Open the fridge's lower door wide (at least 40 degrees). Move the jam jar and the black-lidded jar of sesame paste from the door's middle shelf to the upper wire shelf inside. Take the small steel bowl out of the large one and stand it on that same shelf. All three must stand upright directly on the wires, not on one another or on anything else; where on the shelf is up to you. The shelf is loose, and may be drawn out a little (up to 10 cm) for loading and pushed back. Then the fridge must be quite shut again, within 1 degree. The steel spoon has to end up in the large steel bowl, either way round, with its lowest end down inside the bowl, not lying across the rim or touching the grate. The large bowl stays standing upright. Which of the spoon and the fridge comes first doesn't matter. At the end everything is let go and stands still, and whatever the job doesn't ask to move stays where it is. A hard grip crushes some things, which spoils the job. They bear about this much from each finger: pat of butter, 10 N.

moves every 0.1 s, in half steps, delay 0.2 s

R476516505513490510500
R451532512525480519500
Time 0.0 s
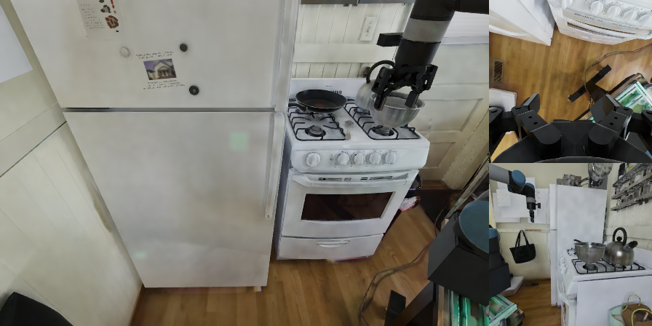C536 R597565396500600502597500523085

R420554519540468531492
R396570524552458542492
R384578523559454547488
R380580524561452548488
R384578521561452546489
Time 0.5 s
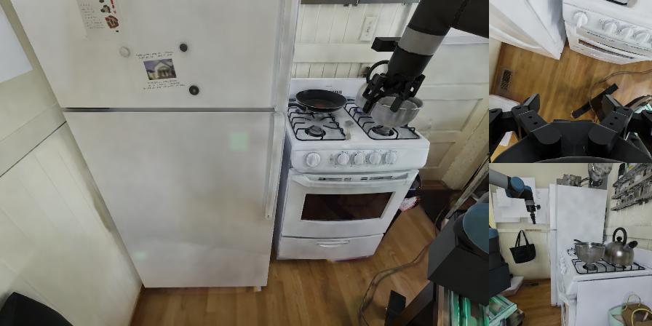C536 R588570399487598516594506534083

R389574519558454545492
R395570516556456541491
R403568513552460540493
R409564510549462538492
R412562510547464536494
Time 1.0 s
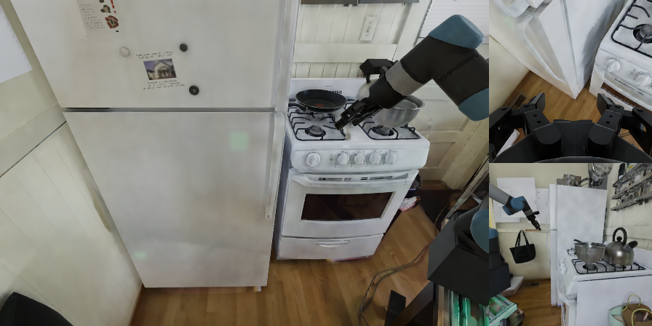C536 R570581404458582538580513559070

R418558509545464534493
R420556508543466533495
R422556508542466531493
R422556508542466531494
R424556508542468531493
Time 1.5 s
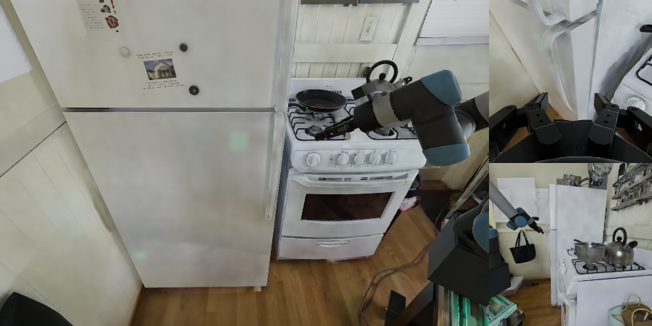C536 R556590407436561546565510576063

R428554507540468531494
R448542505529476522500
R466530502520484515500
R482520500511490509500
R492512499504496503500
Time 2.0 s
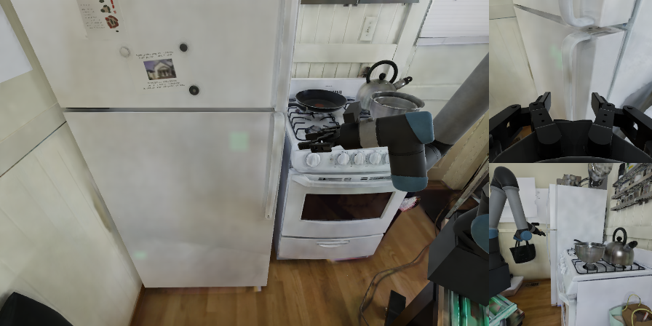C536 R545597409420540545550503586055

R498508498
R500504500
hold
hold
hold
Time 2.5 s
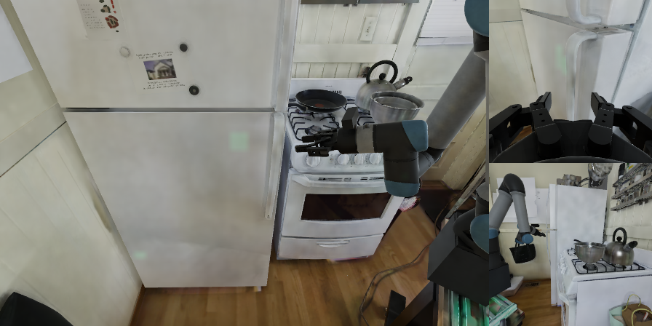C536 R543598409418537544548501588055

hold
R475500509
R448500521
R424500532
R404502539
R396502540
R394502540
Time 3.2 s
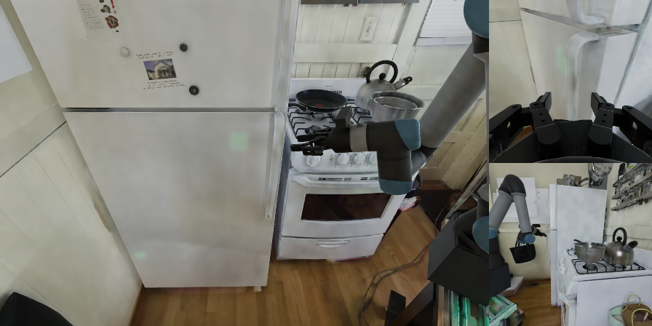C536 R539599411418537544548501588055

R418502519
R441502500
R462502475500502500500
R476502455500504500500
R481500436500508500500
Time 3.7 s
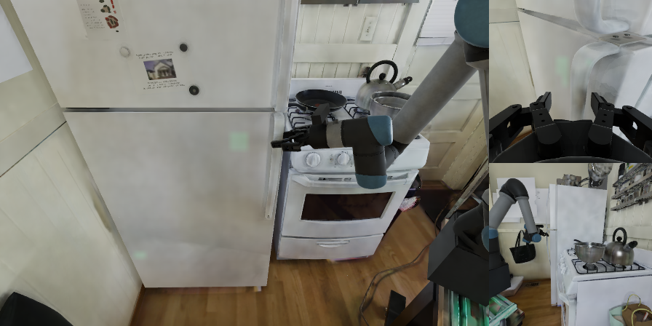C536 R525599415418537544548501588055

R483500419500512500500
R478500394500518500500
R473500370500522500500
R463500341500526500500
R456498318500528502500
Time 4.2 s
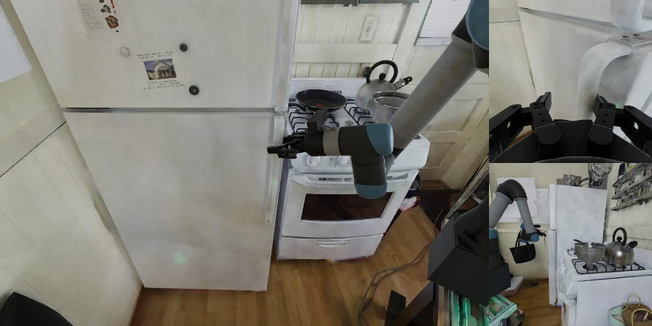C536 R522599406421537549553501585055

R446498303503524504500
R440498292503520506500
R430496289505518505494
R424498288505516505494
R414498291505514505492
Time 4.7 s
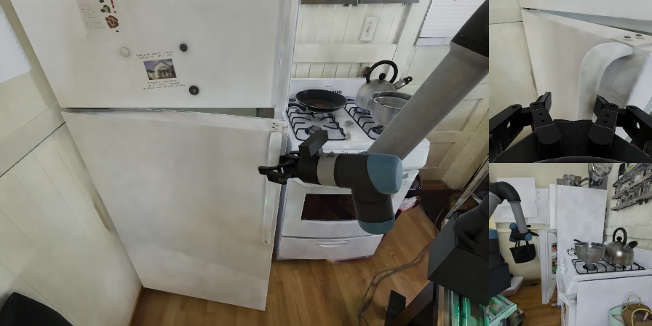C536 R515599380428536559563500577055

R408498294505514505490
R399498298505514505493
R391498303505514505500
R384496308505514507494
R376496313505514507500
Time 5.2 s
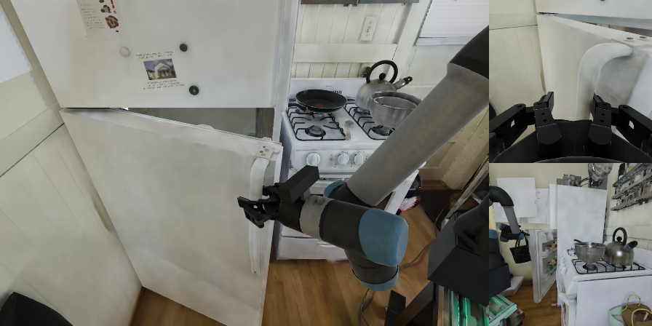C536 R502599350432533565569500572047

R369496318505514507495
R364498322505514505495
R356498329507514505494
R349498336507514505500
R352498338507516505495
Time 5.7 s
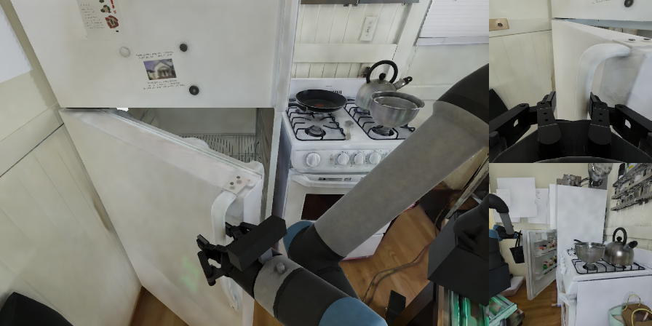C536 R482599323436529571575501567041

R356498339504518503500
R383500330503518504500
R407500319502516502500
R460500338502506502492
R504500358502496502492
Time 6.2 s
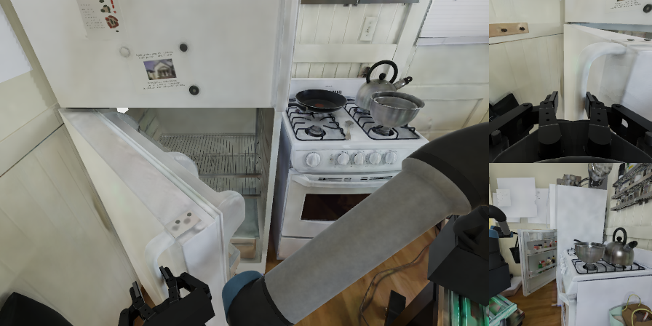C536 R460598299442527577580501560036

R550500423502482502486
R580500479500474502486
R612500536500464500483
R633496575500458502486
R657494606500450502481
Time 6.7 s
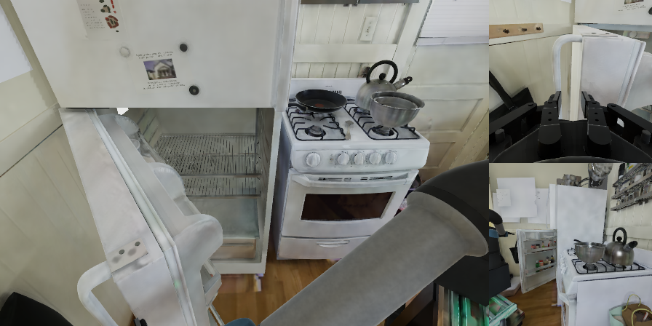C536 R461599282440526575578500562027

R676492628500444502483
R657490639500442502482
R634488644502440502485
R568488632503444504490
R510488620503450504494
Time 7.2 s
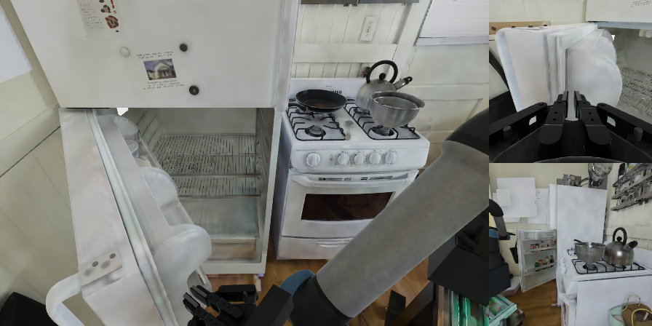C536 R482600298423527557560500580008

R470488581501462504500
R446490547500474502500
R439490514500484502500
R436492490500492502500
R438494474
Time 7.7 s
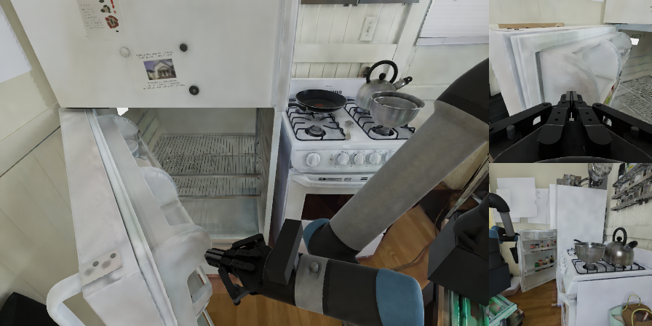C536 R485599313411526538539500592001

R439498466500496500499
R442500459
R444500455
R445500453500496500499
R445500453
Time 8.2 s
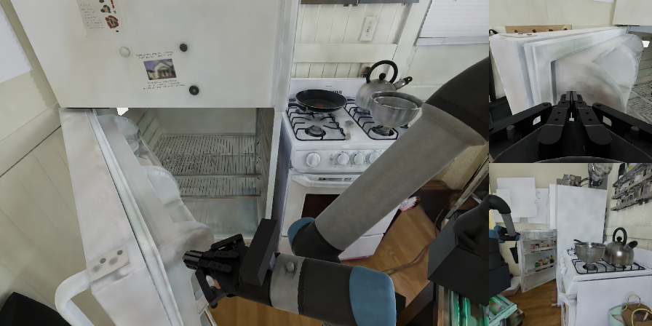C536 R475598310410525535536501593001

R447500452500496500499
R447502452
R443502451500494500499
R441502449
R434502446500494500499
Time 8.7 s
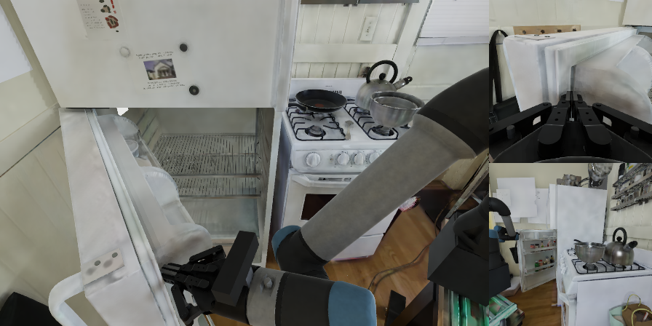C536 R467598304409525533535500594001

R430502445500494500499
R432502444500494500499
R433502448500494500499
R435502450500494500499
R437502452
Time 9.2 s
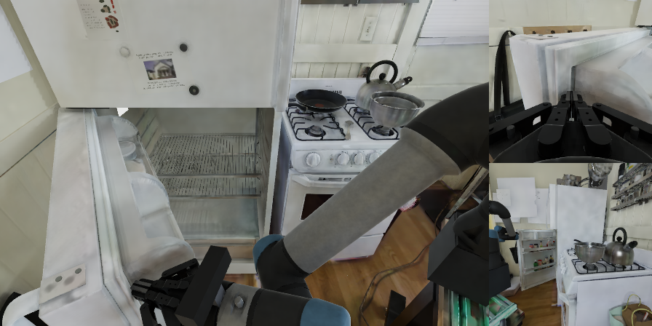C536 R457598297408525531532500595001

R442502457500494500499
R446502461
R451502464
R453502466
R455502468500496500499
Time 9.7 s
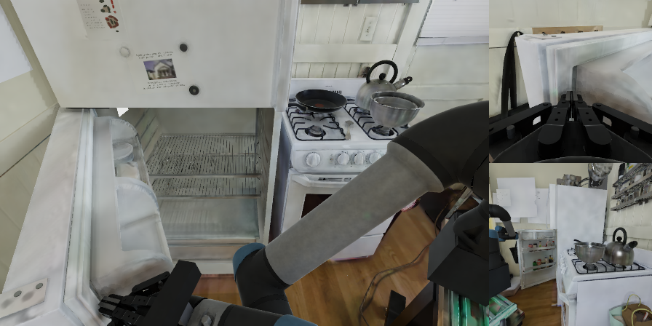C536 R448598291408525529530500595001

R458502469
R462502473
R464502474500496500499
R467502476
R469502476
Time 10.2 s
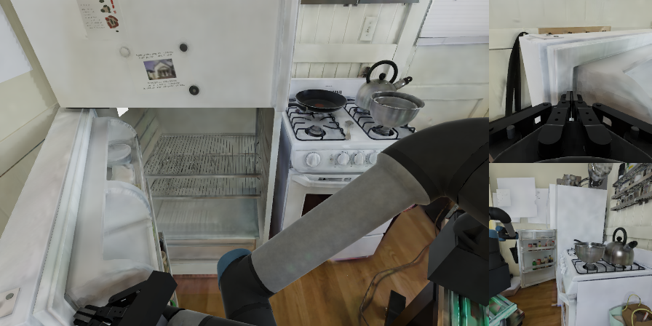C536 R441598287407525527528500596001

R475502481
R484502484
R491504489
R497504490
R499504492
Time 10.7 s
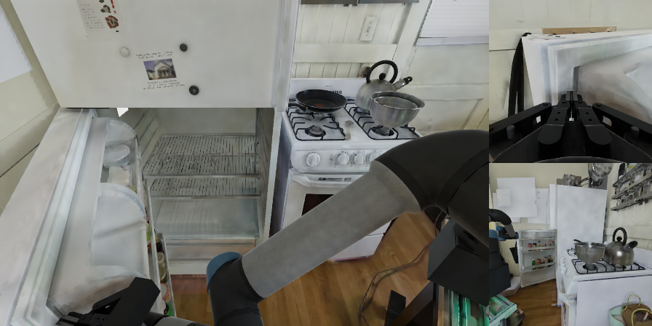C536 R437598284407525527528500596001

R501504494
R501502496
hold
hold
hold
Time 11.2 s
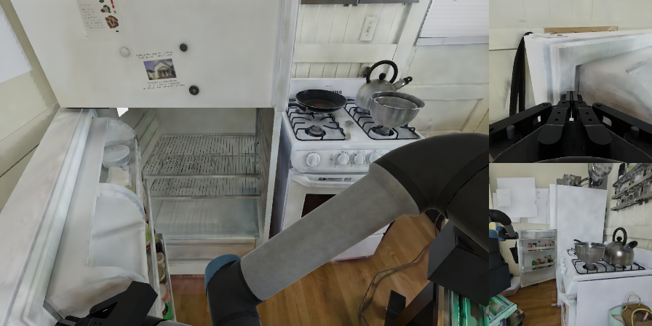C536 R436598283407525526527500596001

hold
R531504506
R564506508500502500499
R607510512500506500514
R642510518500508500506
R659518542504512497510
R666526563505514495510
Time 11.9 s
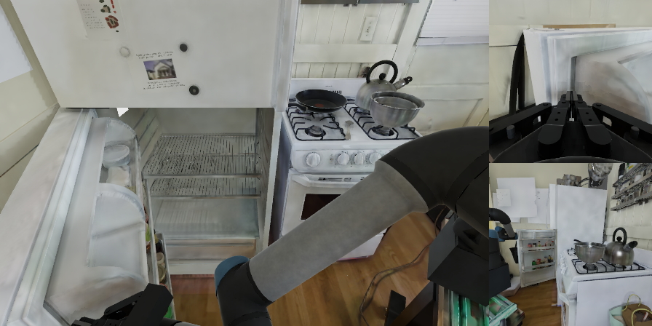C536 R443600284407526527528500596001

R648544612513518490506
R629558650520520485500
R605570686526522480508
R588576710529524478506
R578582726531524476508
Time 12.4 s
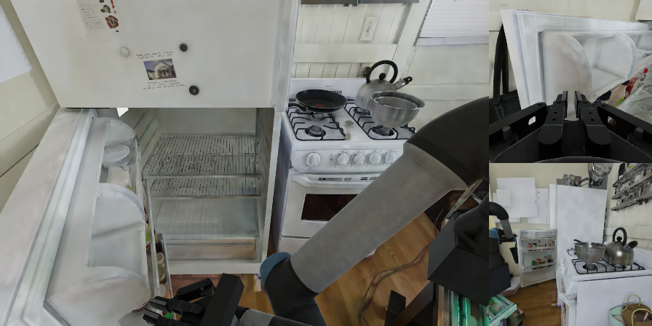C536 R465607295411528535535494594012

R571584733533524475507
R567584735533526475508
R568588737535526473506
R564592738535526471508
R562596738532526470506
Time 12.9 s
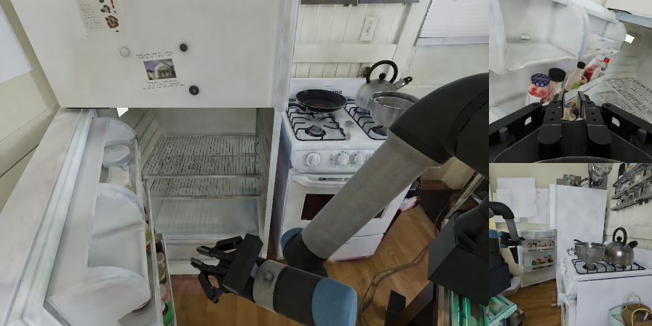C536 R477620328420532550544474586020

R556598739532528464507
R552602739531530460506
R544604740528532454507
R536606739528534450505
R525608739525536444506
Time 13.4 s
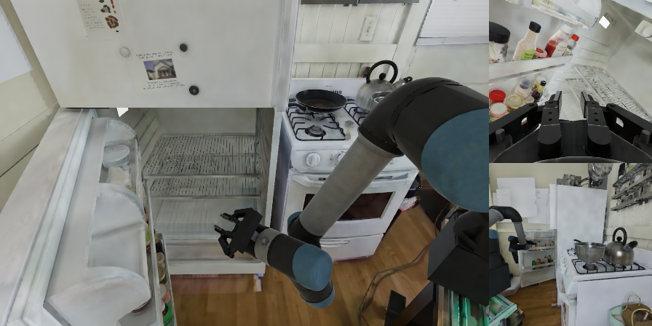C536 R485634364433534566549452573028

R519610740524538438505
R511612739521540433505
R505614737521542429500
R499614736519542427506
R497614736519542427505
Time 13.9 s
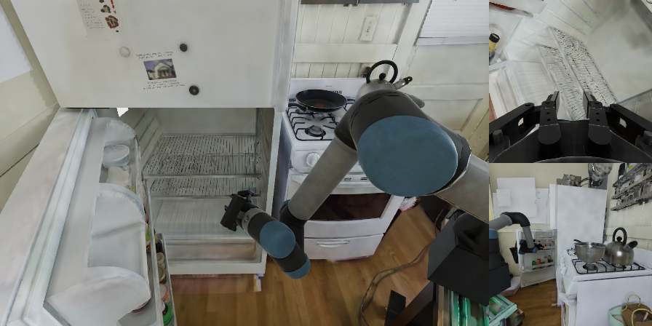C536 R488651399458540581543430557034

R494608727515540431505
R493604719510536438500
R491596705505530447500
R489592695500526456500
R486586685497520462500
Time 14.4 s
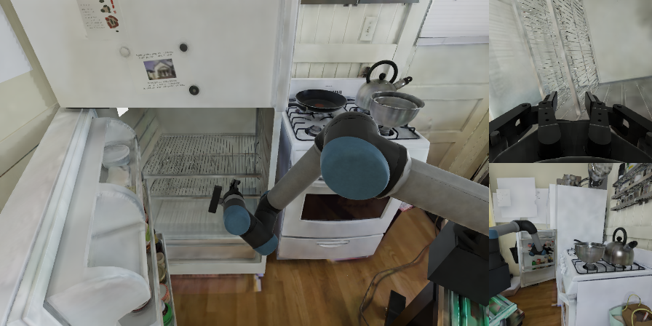C536 R487668433492542590524413543039

R485584679494518467500
R488572655492514473500
R489560635493512479500
R494542594494508487500
R498526561497506492500
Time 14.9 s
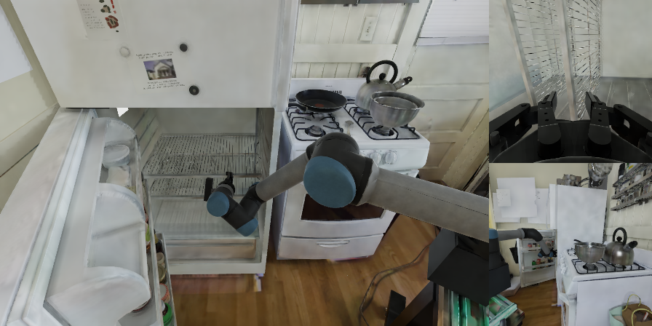C536 R484681460510543590511410542040

R500514534
R502506518
R502504512
R503502508
R503500506
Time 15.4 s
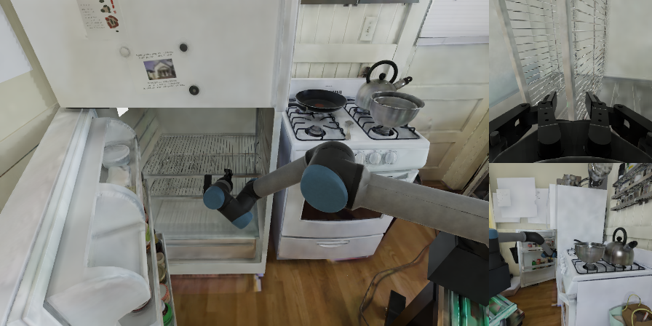C536 R484685469514544589508410544040

R503500504
hold
hold
hold
hold
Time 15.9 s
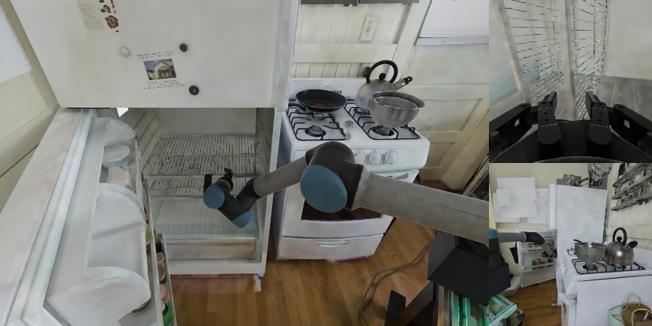C536 R484685470515544588508410544040

hold
R496510519493498493500
R493520541486496486500
R493530557484494482500
R493536566484494482500
R499536567486496486500
R502536564491498491500
R505532556493498495500
R507530552
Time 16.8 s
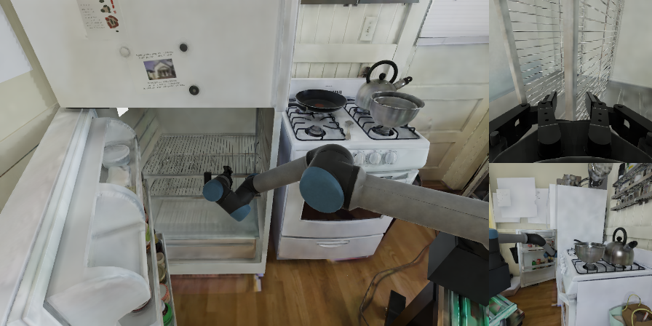C536 R483689477516549585500413550040

R505522536
R503516524
R502510512500500500460
R501506506500500500460
R498502502500500500460
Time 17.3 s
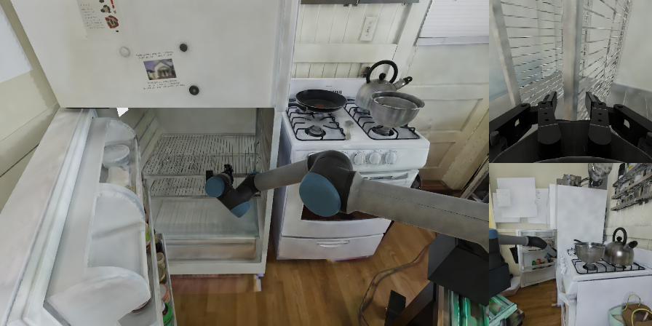C536 R484693484517551585499414552040

R500502500
R499500490500500500469
R500500482500500500477
R499500464500500500477
R499500450500500500477
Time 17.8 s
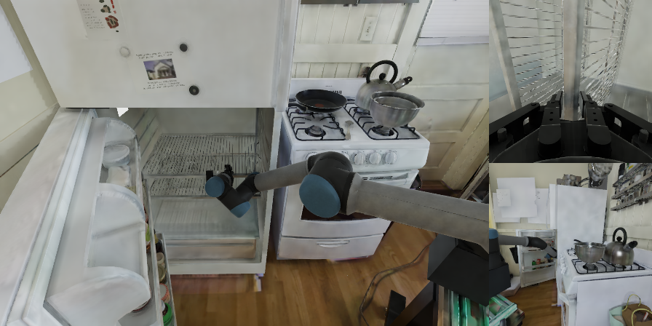C536 R484693485517551585499414551023

R499500434
R498500424
R499500417
R499500413
R499500415498496498490
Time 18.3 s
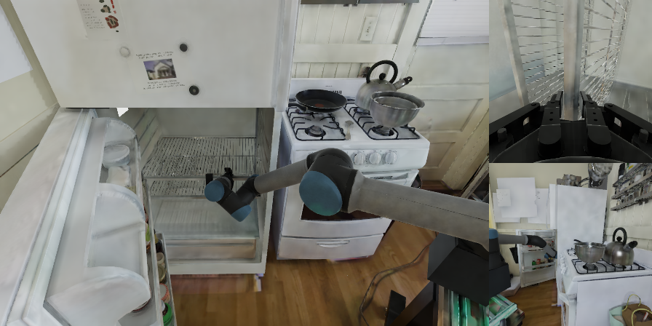C536 R485693478517550585499414551023

R497502416
R498502426
R498502436
R498502452
R498502466
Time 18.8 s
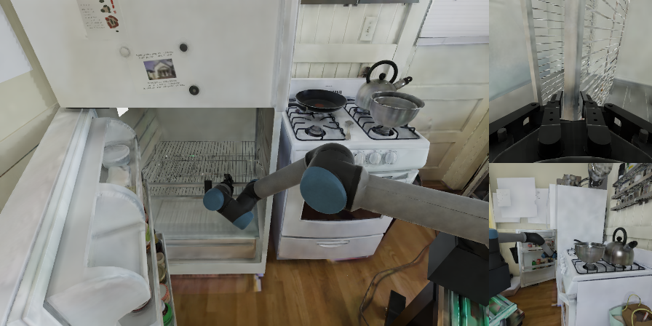C536 R485693467517550585499414551023

R497502476500498500519
R498502484500498500519
R496502486500498500519
R496502488498498500519
R497502490498500500519
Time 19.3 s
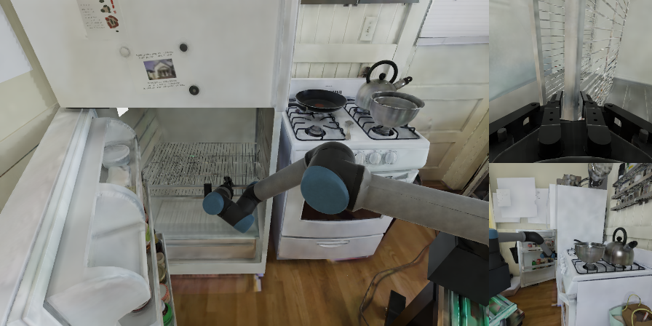C536 R485693463516550585499414551023

R499500490
R497498494
R497494496
R496492499
R498492502
